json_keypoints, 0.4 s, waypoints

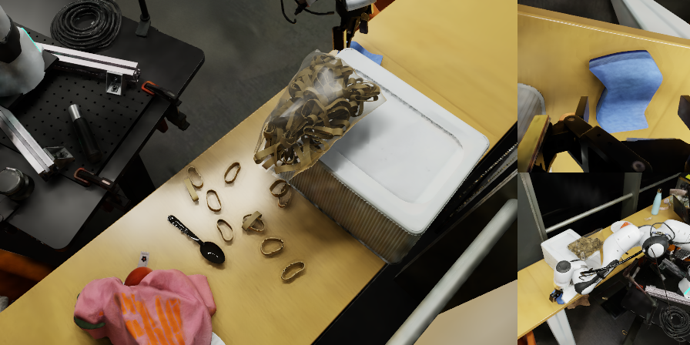R 655 494 44, 27 2 -96, 7 100 4, 89. Camera 821 -320 900, -21 40 -89, 87 49 1
{"arm": {"points": [622.9, 491.2, 159.3, 651.8, 439.8, 41.4, 659.1, 548.3, 46.2]}}

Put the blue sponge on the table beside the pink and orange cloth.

{"arm": {"points": [635.1, 489.2, 126.6, 665.2, 436.6, 9.6, 672.1, 545.1, 13.1]}}
